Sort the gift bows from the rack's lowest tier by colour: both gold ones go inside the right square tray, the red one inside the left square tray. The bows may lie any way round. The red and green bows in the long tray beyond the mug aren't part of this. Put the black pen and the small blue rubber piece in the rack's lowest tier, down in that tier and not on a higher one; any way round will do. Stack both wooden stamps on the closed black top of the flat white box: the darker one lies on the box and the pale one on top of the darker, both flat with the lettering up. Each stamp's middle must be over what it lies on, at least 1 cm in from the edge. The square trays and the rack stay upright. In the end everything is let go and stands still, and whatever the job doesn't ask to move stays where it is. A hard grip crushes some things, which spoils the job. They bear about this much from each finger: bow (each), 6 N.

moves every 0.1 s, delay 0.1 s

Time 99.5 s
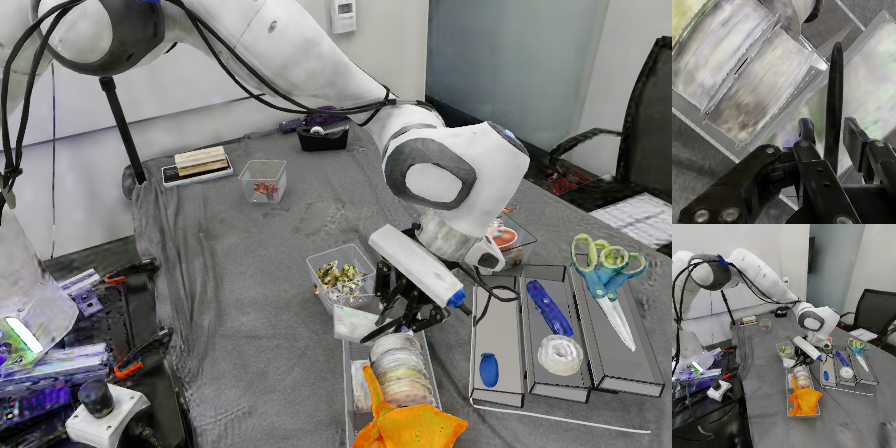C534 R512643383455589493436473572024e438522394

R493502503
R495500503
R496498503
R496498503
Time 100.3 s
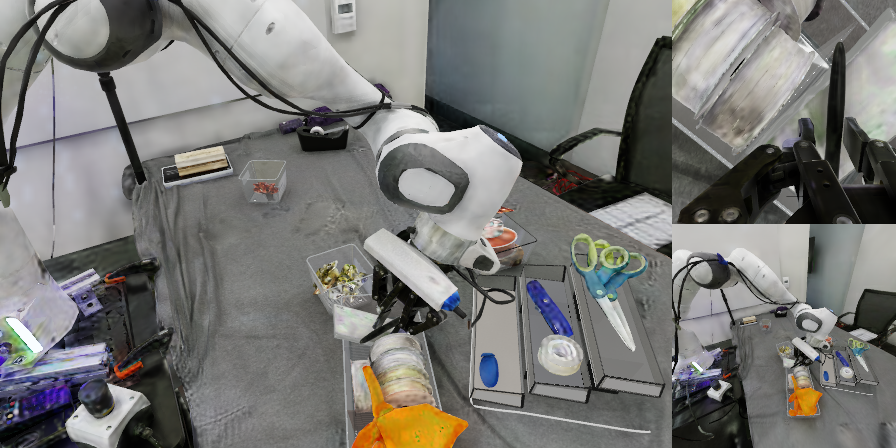C534 R511644383457590493435474571024e437520394

R497499502
hold
hold
R502502500
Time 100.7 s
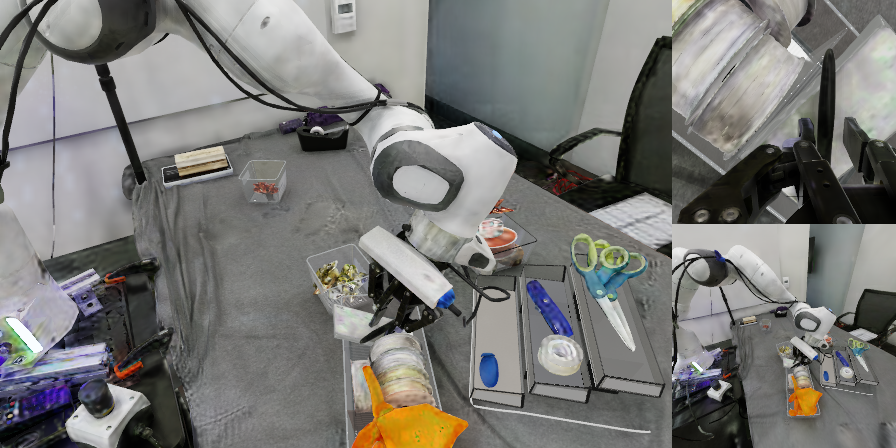C534 R510643383457590494435474571024e437518394

R502502500
R502502500
R502502500
R502502500
R502502499
R502502499
R502502499
R502502500
R502501500
R502501500
R502501500
R502501500
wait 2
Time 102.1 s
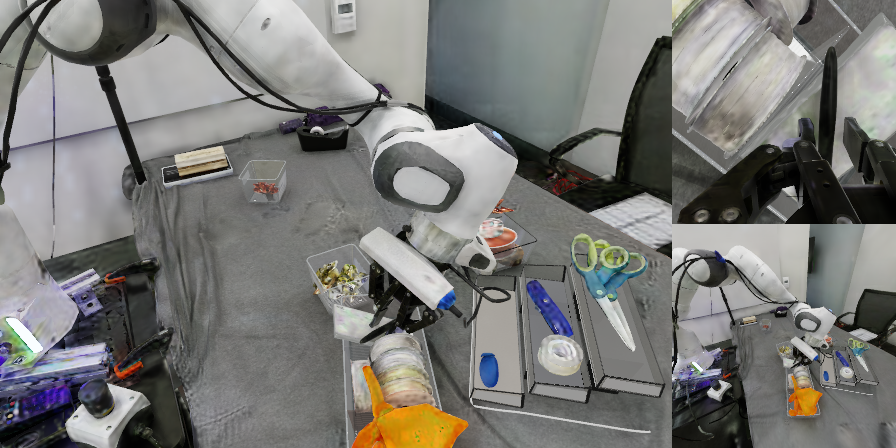C534 R510643383457590494435474571024e437519394

hold
hold
hold
hold
R499499500500500501475
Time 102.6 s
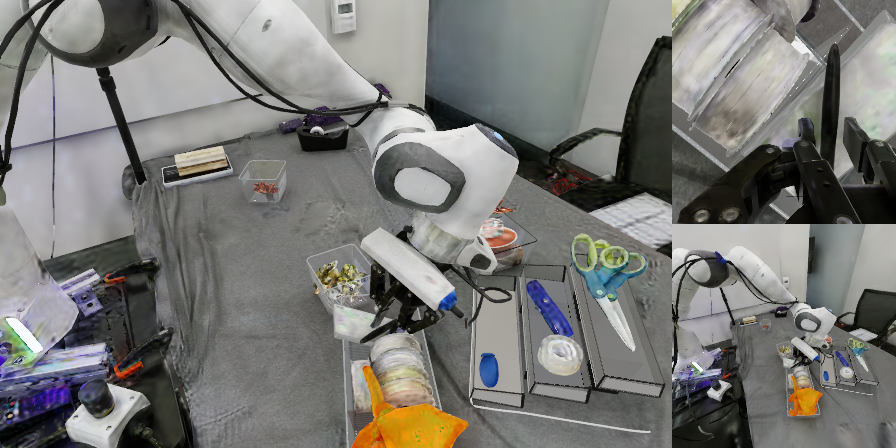C534 R510644383457590494435474571024e437519394

R499499500500500501475
R498499500500500501479
R498499500500500501488
R498499500500500501489
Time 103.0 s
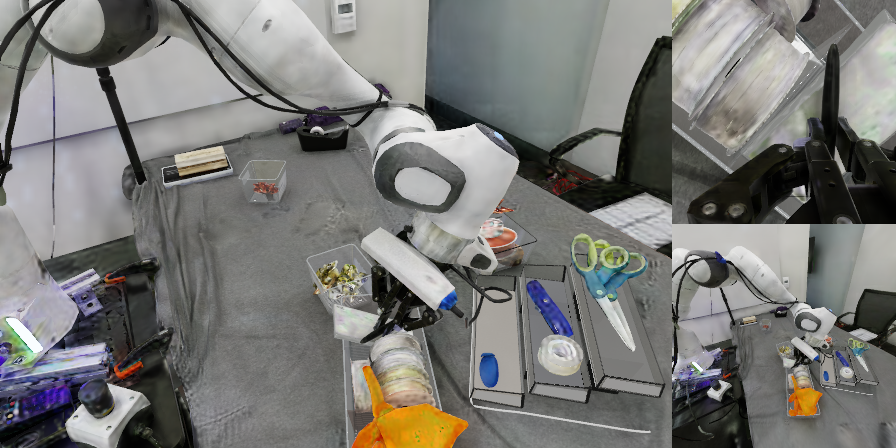C534 R510644383457590494435474571011e437519394

R498500500500500500489
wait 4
R496495500
R493490500
R493478500
R492467500
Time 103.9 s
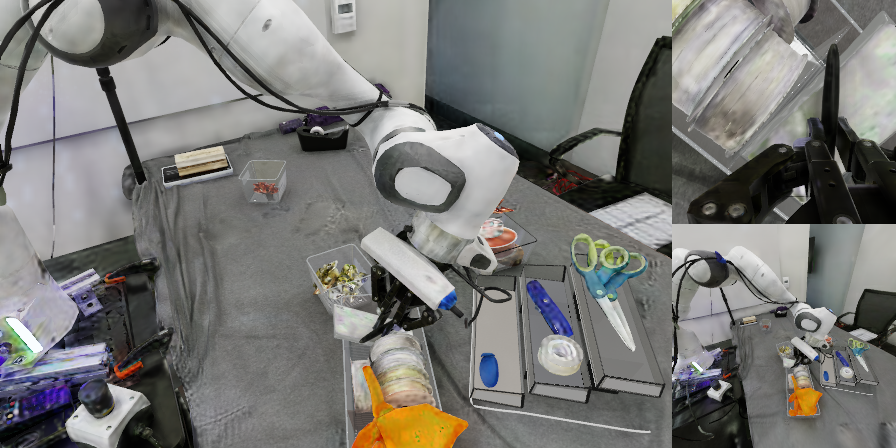C534 R510643383457590494435473571011e437518394

R494450500
R494438500
R518446501501493494490
R541459501502487488490
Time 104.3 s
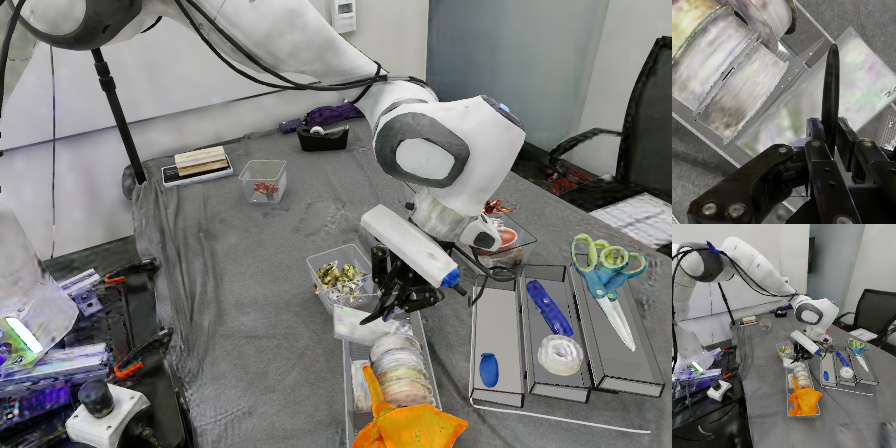C534 R511632384458590495434473570011e434514394

R561480504503479479490
R576497507503473473490
R581509510504470469490
R582515512504468469490
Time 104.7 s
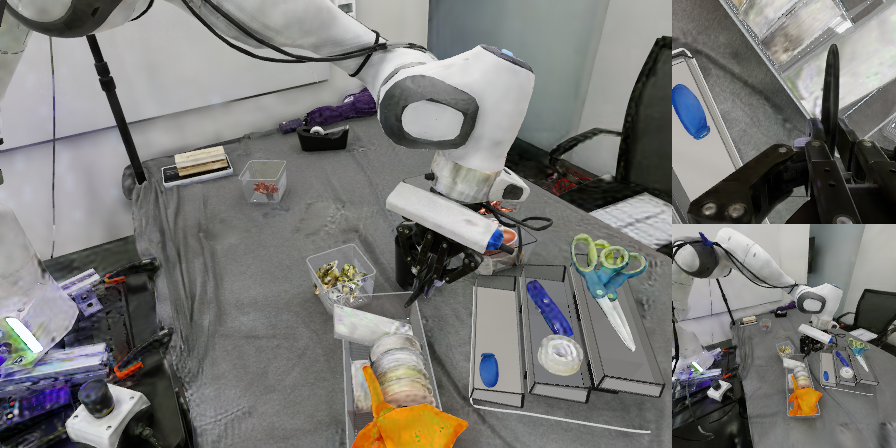C534 R529625387479598494417486554011e433512394

R573519511503473474490
R564522510502479480490
R549518509500487487490
R539514508499492492490
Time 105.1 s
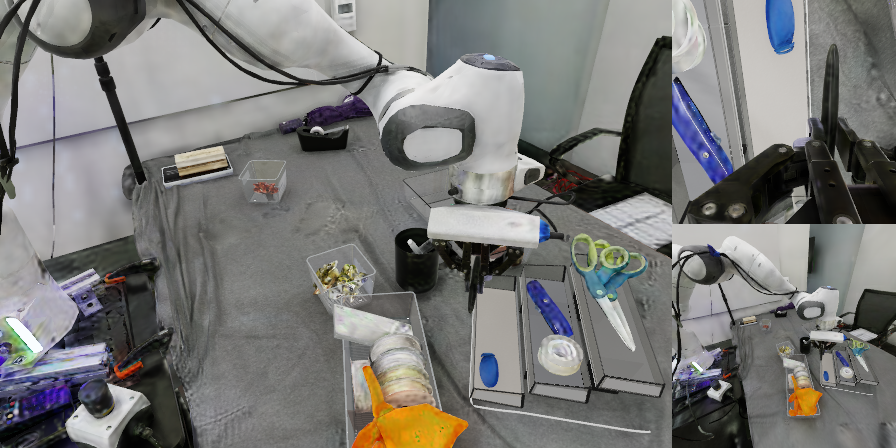C534 R549629391505600497405506532011e435516393

R527508506499496495490
R519503503498497497490
R513500501498498498490
R509499499498498498490
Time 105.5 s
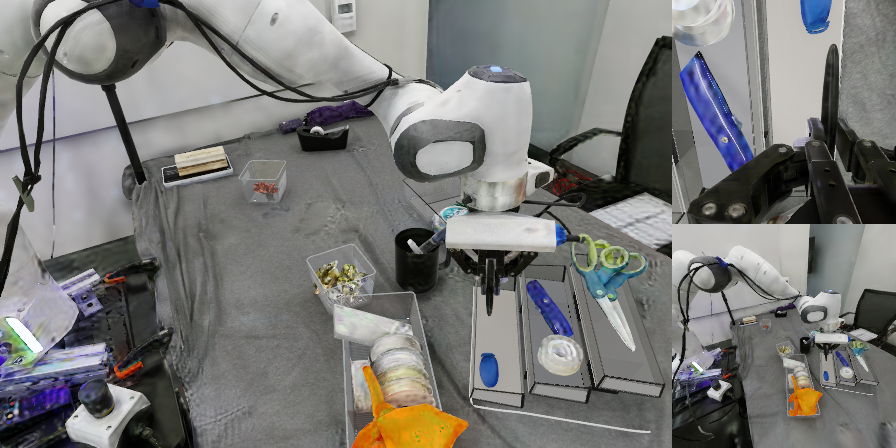C534 R555632393509600498405510528011e438522392

R506499499
R505500499
R504500500
R503501501
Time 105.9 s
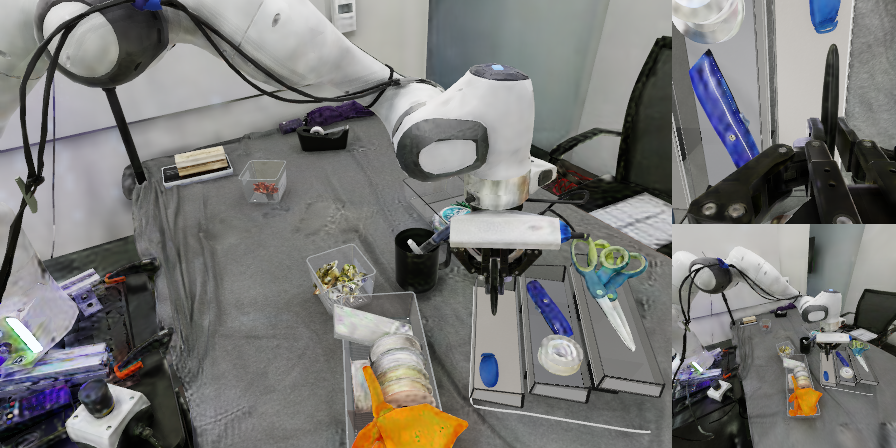C534 R557632392510599497404511527011e439523392

R502501501
hold
hold
hold
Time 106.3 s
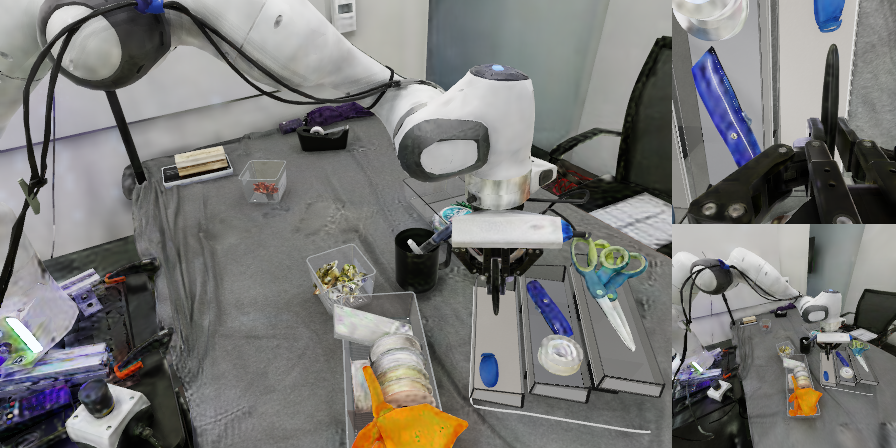C534 R557632393511599497404511526011e439524393

hold
R502506500
R503513499
R507528499
R510541498
R510542498
R510538498
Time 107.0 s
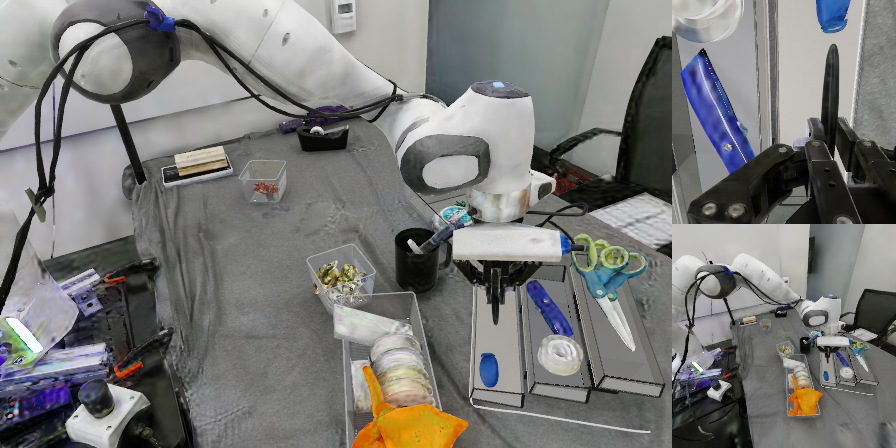C534 R558639392510599497404511526011e441528393

R509529499
R509520500
R505510500
R502504500
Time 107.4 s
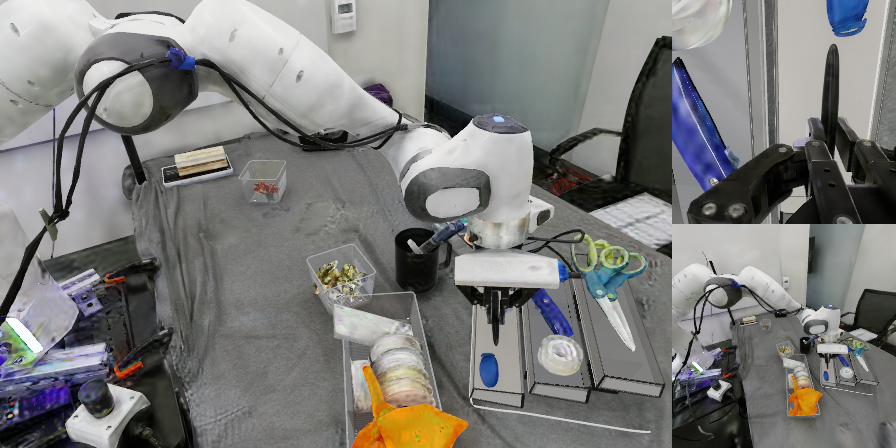C534 R559649392510599496404511526011e443536392

R500500500501500499514
R500499501501500500509
R499499501501500500508
hold
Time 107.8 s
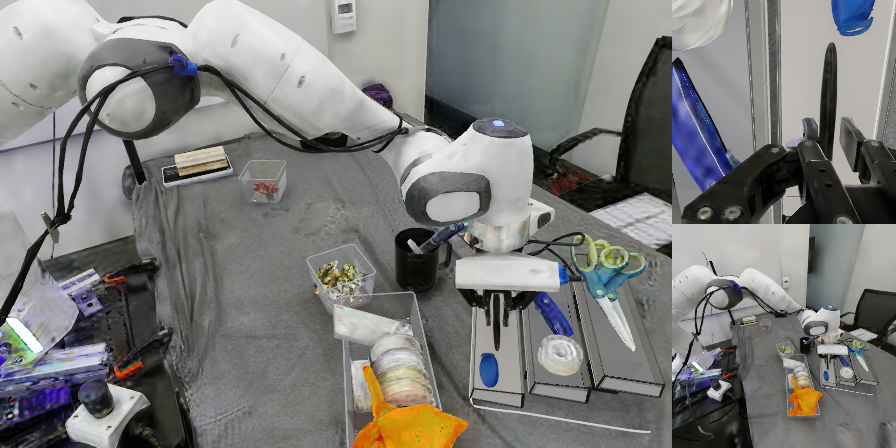C534 R560650392511599497404511526020e443537392

hold
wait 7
R496492500
R493485500
R491470501
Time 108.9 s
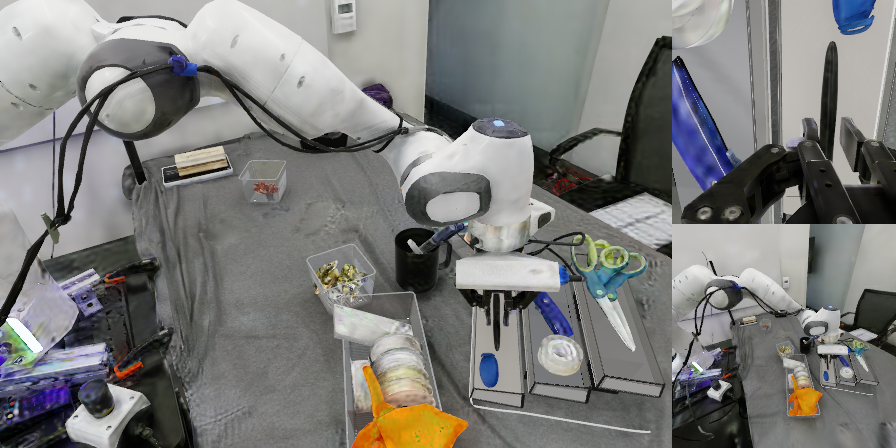C534 R560650392511599497404511526019e443536392

R489458501
R482438502500500504540
R475425501501500507540
R463420500502500511540
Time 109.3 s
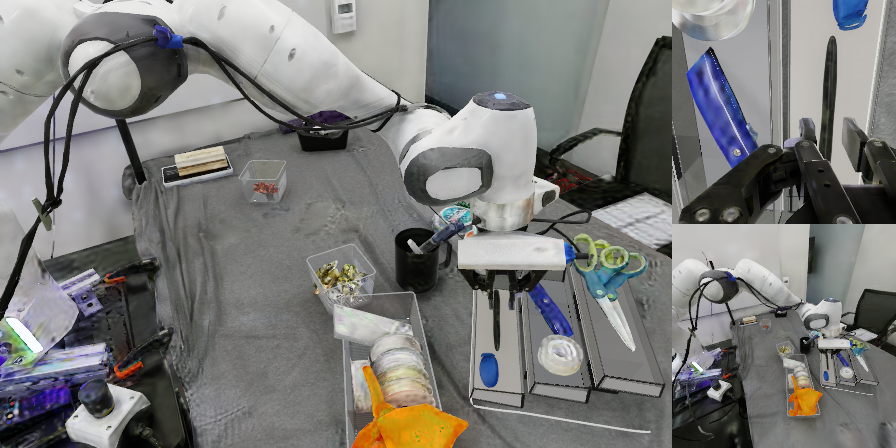C534 R560638392512599498404512526027e441529392

R455422499503501514540
R457441498503501512540
R463459499502501508535
R473481501502500505526
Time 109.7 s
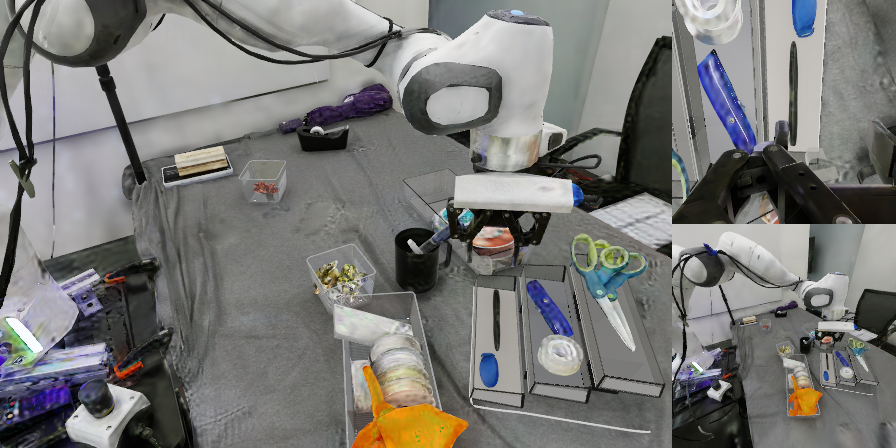C534 R553615392503600499404503526061e435516391

R480495502502500504518
R485501502501501503509
R489502502501501503500
R491500502
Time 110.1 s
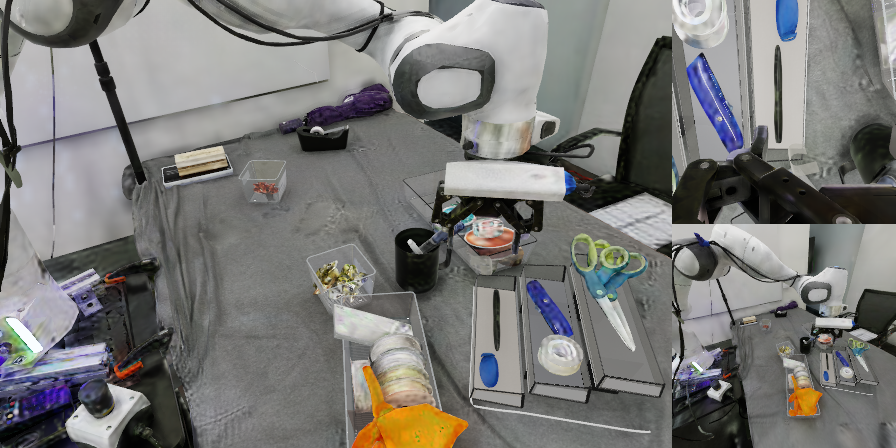C534 R549612392501600499403501526083e433511391

R493498502
R494497501
R495497501
R497497500
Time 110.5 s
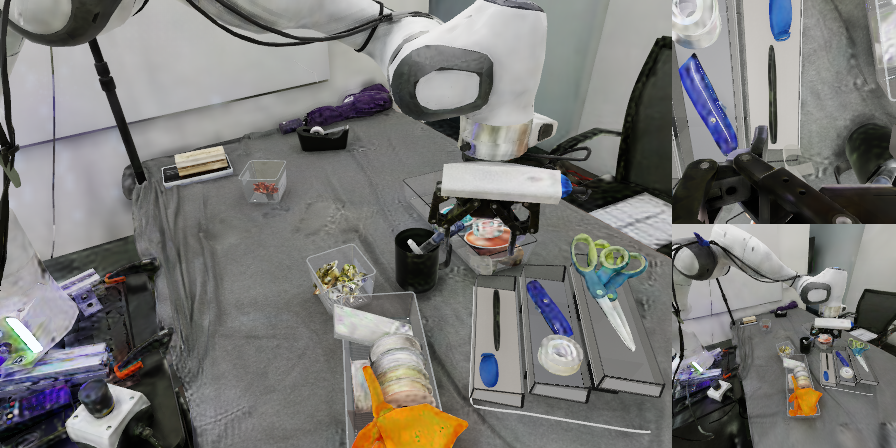C534 R547613392499600500403500526083e433511391

R498499499
hold
hold
hold
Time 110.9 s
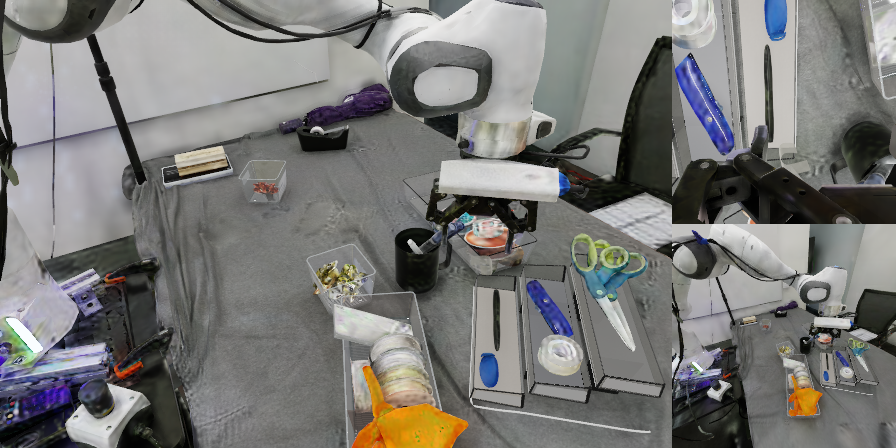C534 R546612392499600500404499526083e432510391

hold
hold
hold
hold
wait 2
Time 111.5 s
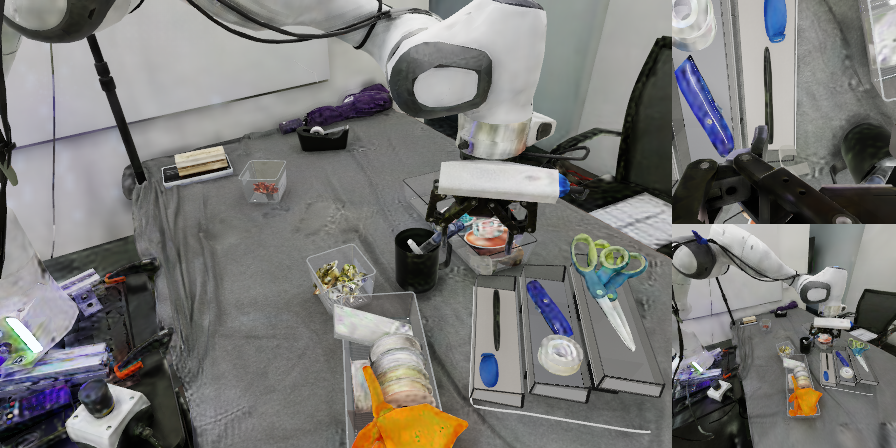C534 R546612392499600500404499527083e432510391

hold
hold
hold
hold
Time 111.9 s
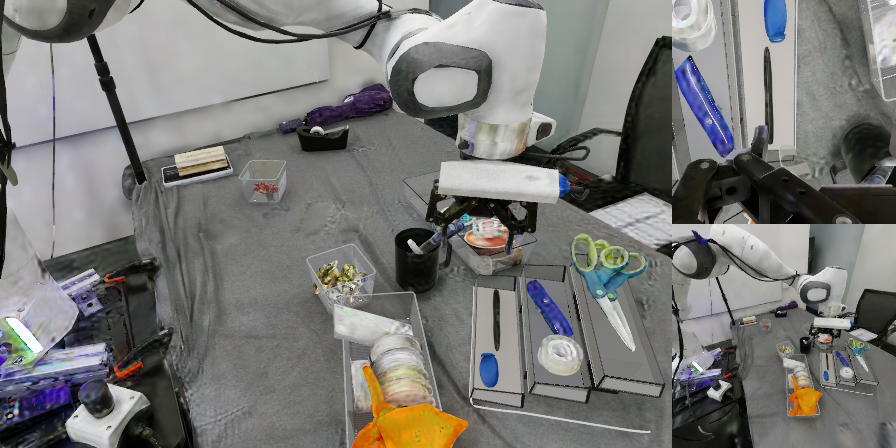C534 R546612392499600500404499527083e432510391

hold
hold
hold
hold
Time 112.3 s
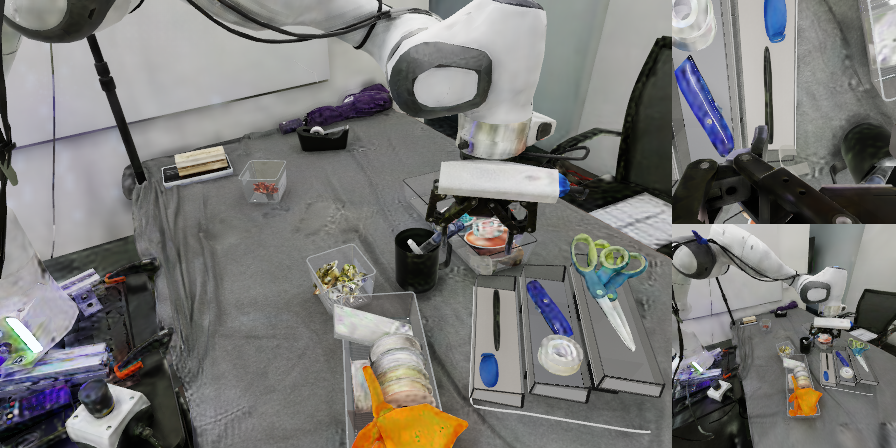C534 R546612392499600500404499527083e432510391

hold
hold
hold
hold
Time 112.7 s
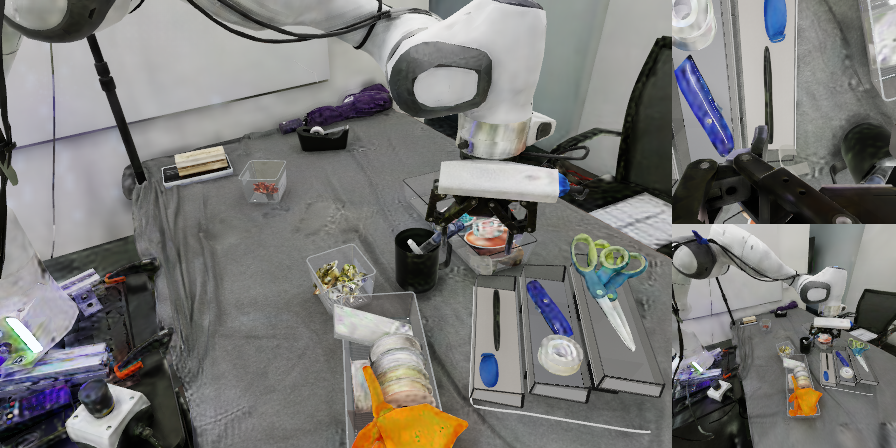C534 R546612392499600500404499527083e432510391

done
